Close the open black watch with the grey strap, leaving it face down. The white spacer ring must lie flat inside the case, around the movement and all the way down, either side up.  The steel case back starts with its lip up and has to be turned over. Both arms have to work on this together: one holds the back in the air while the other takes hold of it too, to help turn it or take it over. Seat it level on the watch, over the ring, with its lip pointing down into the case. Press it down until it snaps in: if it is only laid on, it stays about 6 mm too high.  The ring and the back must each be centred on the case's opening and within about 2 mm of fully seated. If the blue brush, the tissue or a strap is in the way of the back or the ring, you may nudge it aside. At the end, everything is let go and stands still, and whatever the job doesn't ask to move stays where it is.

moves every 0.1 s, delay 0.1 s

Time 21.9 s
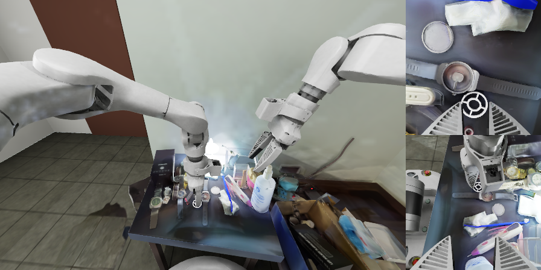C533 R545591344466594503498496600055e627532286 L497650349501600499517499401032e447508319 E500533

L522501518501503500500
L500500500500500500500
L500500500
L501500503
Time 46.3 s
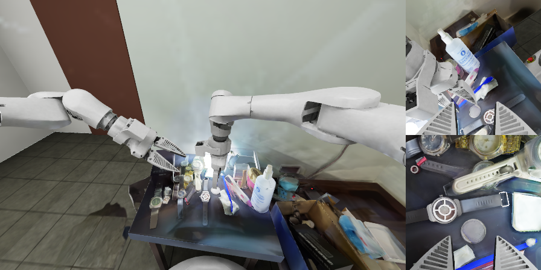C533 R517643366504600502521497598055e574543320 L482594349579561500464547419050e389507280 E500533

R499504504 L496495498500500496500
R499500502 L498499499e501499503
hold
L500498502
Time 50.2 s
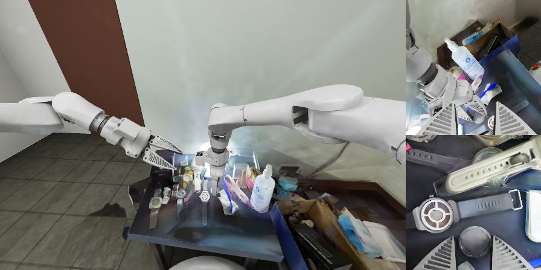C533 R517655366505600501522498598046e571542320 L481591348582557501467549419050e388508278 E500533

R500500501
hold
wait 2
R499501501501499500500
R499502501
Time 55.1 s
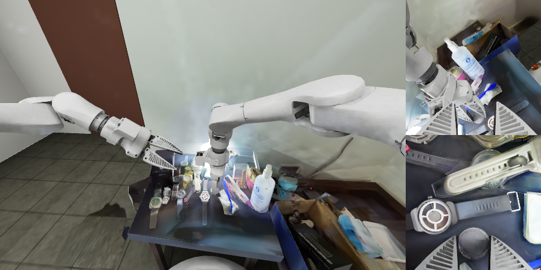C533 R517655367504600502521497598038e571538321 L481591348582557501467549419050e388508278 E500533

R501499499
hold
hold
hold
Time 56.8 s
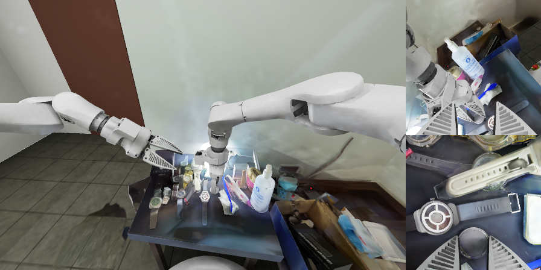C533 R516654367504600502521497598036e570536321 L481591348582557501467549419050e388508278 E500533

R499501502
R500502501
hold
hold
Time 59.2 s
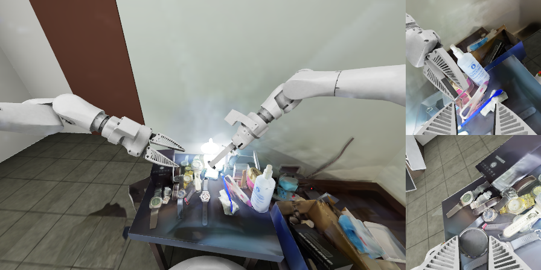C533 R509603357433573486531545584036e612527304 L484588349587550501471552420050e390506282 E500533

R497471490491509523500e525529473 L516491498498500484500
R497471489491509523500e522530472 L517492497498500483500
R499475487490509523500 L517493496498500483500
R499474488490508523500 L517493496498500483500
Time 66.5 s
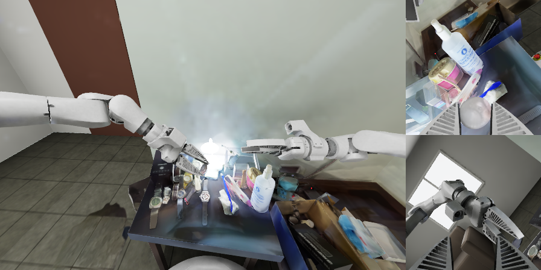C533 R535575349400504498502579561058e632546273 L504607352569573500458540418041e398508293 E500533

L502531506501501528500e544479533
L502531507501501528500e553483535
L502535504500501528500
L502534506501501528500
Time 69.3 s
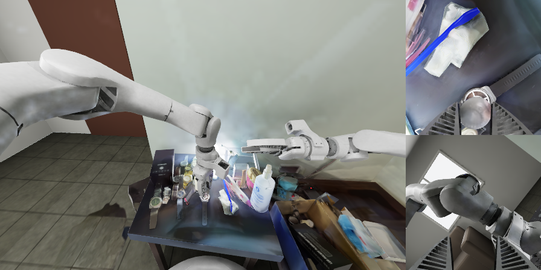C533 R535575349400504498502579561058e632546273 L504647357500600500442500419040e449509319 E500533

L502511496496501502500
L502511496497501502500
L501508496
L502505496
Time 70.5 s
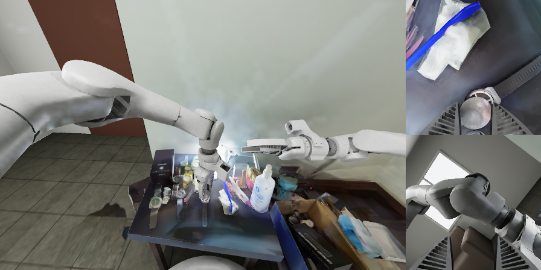C533 R535575349400504498502579561058e632546273 L505651356497600496441495419040e454513320 E500533

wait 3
L500500499
L500500498
L500500498
hold
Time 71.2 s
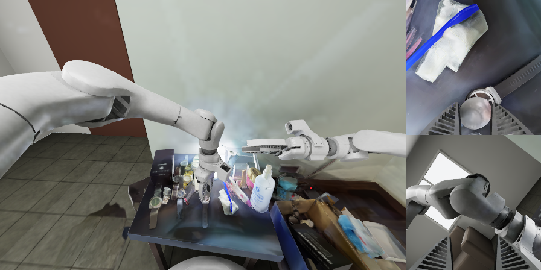C533 R535575349400504498502579561058e632546273 L505651356497600495441494419040e454513320 E500533

hold
hold
hold
hold
hold
L500500502
L500500502
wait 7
L500498500
L500496500499500500500
L501494498
L502494496
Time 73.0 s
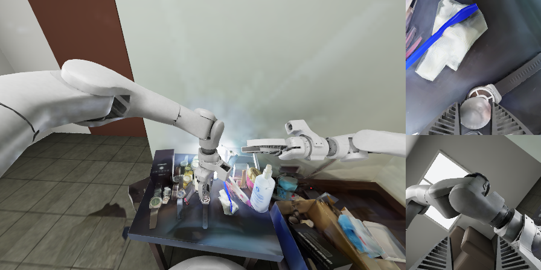C533 R535575349400504498502580561058e632546273 L505650356497600495441494419040e454513320 E500533

L502496493
L501498492
L501500493
L501502496
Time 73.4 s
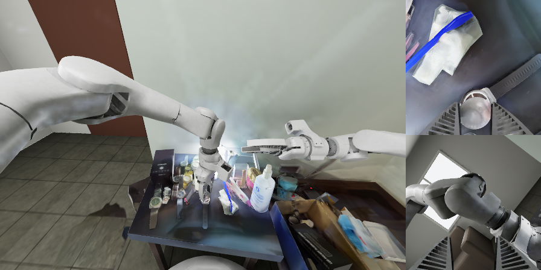C533 R535575349400504498502580561058e632546273 L505649353497600494441493419040e453512320 E500533

L501502498
Le503496499
Le503496499
L502499500
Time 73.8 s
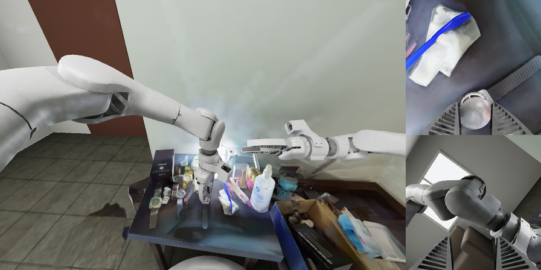C533 R535575349400504498502580561058e632546273 L505650352497600494442493419040e454511319 E500533

L502499500
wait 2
L501501499
L502503499
L501504499
L500505499
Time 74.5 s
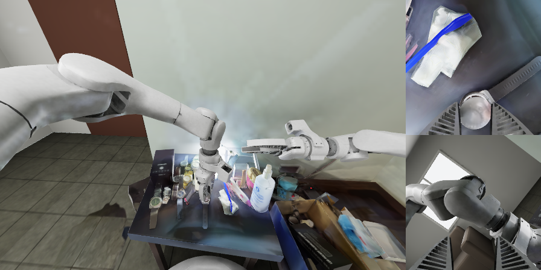C533 R535575349400504498502580561058e632546273 L505650353497600495441494419040e454511319 E500533

L500504500
L499504500
L499503500
L499503500
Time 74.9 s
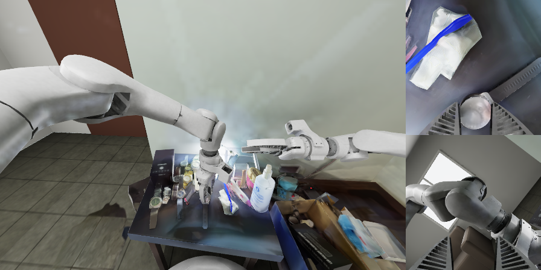C533 R535575349400504498502580561058e632546273 L506650352497600494441494419040e454512319 E500533

L499502501
L499502501
L499502500
L498502500
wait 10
L499500501
hold
hold
hold
hold
hold
L499500500500500500514
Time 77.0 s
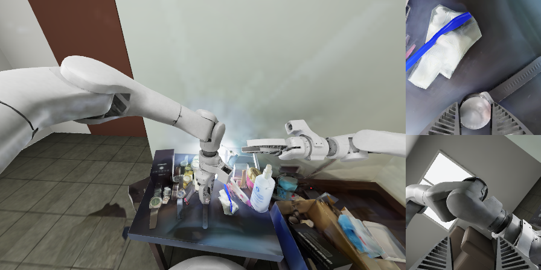C533 R535575349400504498502580561058e632546273 L505651353497600494441494419040e454512320 E500533

hold
L500500499500500500496
L501500499500500500488
L501500500500500500493
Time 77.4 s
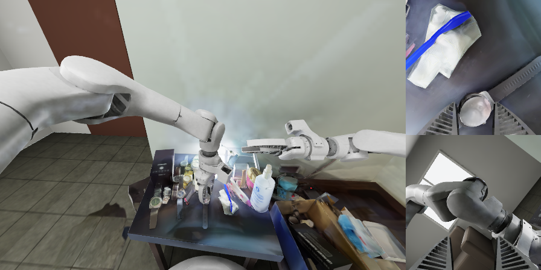C533 R535575349400504498502580561058e632546273 L505651352497600494441494419043e454512320 E500533

hold
hold
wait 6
L500500500500500500508
L500500500500500500508
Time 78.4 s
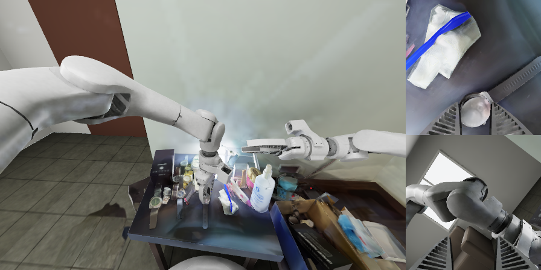C533 R535575349400504498502580561058e632546273 L505651352497600494441494419041e454512320 E500533

L500500500500500500505
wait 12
L500498500
L500495500
L499492500
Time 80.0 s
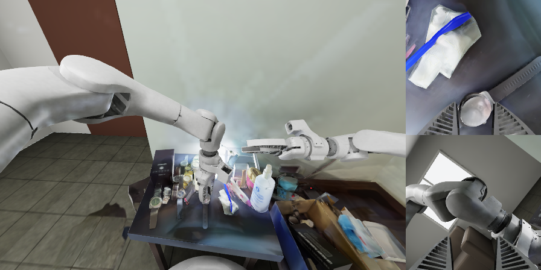C533 R535575349400504498502580561058e632546273 L505650353497600495441494419046e454511319 E500533

L499492500
L498492499501500499487
L498492499503500498487
L498496501504499497478
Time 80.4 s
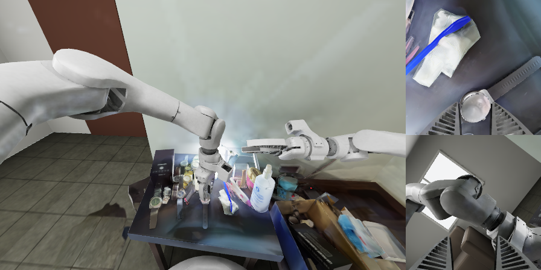C533 R535575349400504498502580561058e632546273 L505647353498600496441496420036e452509319 E500533

L497499501503499497486
L497501500501500498494
L498500500
hold
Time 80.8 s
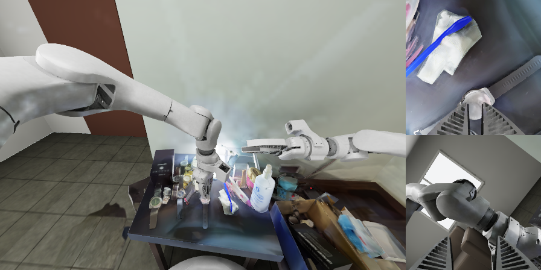C533 R535575349400504498502580561058e632546273 L505647353501600500441501419016e448507318 E500533

hold
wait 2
L500504500
L500507500
L500508500
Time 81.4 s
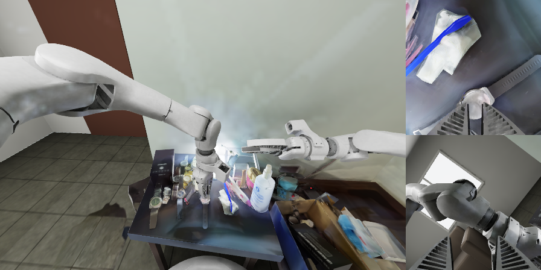C533 R535575349400504498502580561058e632546273 L505647353502600500441501419016e448507319 E500533

L500507500
L500506500
L500506500
L501506501
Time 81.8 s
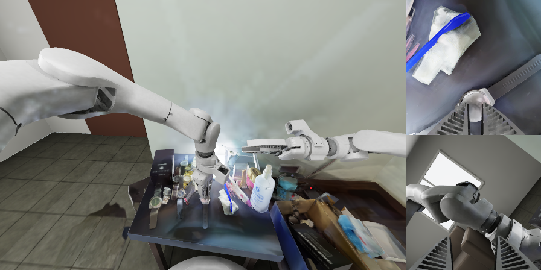C533 R535575349400504498502580561058e632546273 L505649353502600500441501419016e448509319 E500533

L501505501
L501505500
L501505500
L500505500
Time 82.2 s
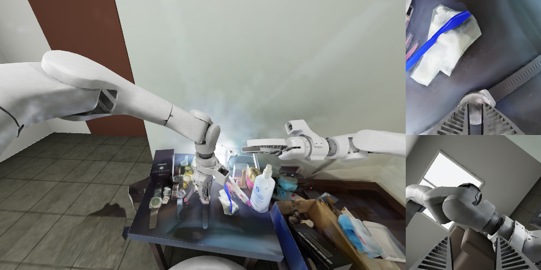C533 R535575349400504498502580561058e632546273 L505651353502600500441501419016e449510319 E500533

L500505500
L500505500
L500504501
L501503501
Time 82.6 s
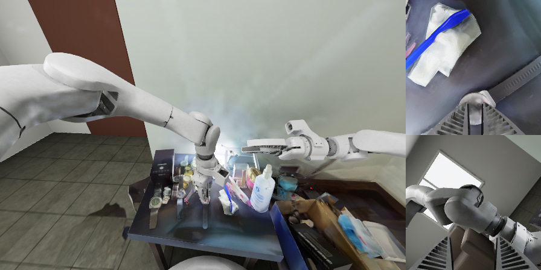C533 R535575349400504498502580561058e632546273 L505652353502600500441501419016e449511319 E500533

L501502501
hold
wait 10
L500492501501500500513
L500483501501500500513
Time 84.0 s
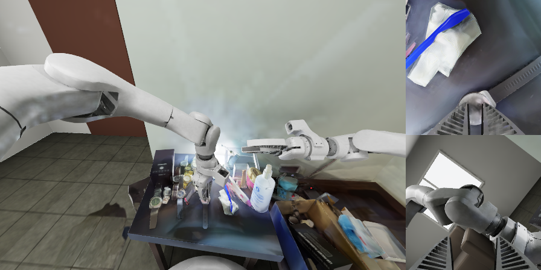C533 R535575349400504498502580561058e632546273 L505652353502600500441501419019e449510319 E500533

L500467501500499501530
L499456500499499501524
L499464502500500500521
L499476502501500500511
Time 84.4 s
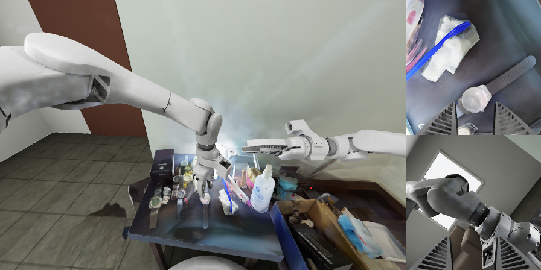C533 R535575349400504498502580561058e632546273 L505639353501600500441501419051e447503317 E500533

L500489499500499500505
L500496499
L498500499
hold
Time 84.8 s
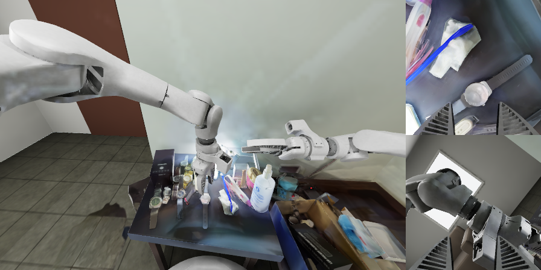C533 R535575349400504498502580561058e632546273 L505635353501600501441501419058e446500316 E500533

hold
hold
hold
hold
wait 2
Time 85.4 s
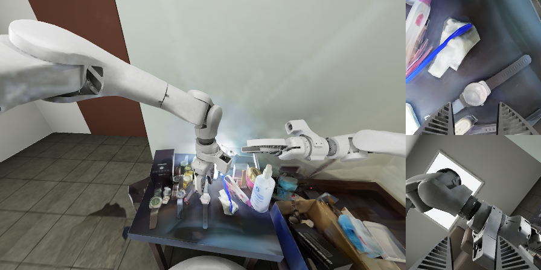C533 R535575349400504498502580561058e632546273 L505635353501600500441501419058e446500316 E500533

hold
hold
hold
hold
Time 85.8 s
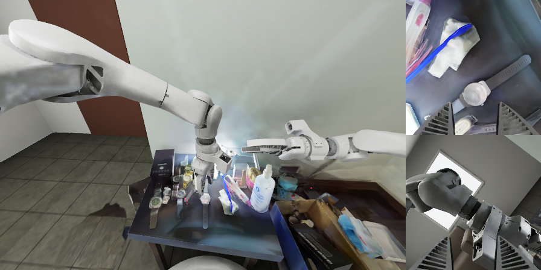C533 R535575349400504498502580561058e632546273 L505635353501600500441501419058e446500316 E500533

hold
hold
hold
hold
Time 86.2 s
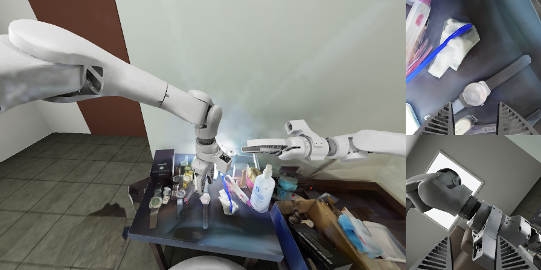C533 R535575349400504498502580561058e632546273 L505635353501600500441501419058e446500316 E500533

hold
hold
hold
hold
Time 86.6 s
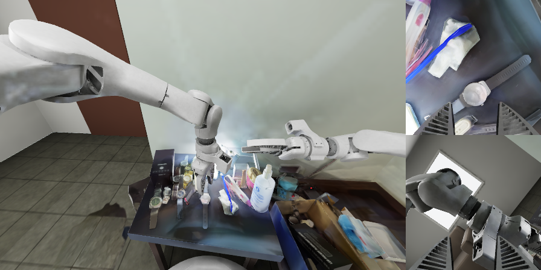C533 R535575349400504498502580561058e632546273 L505635353501600500441501419058e446500316 E500533

done
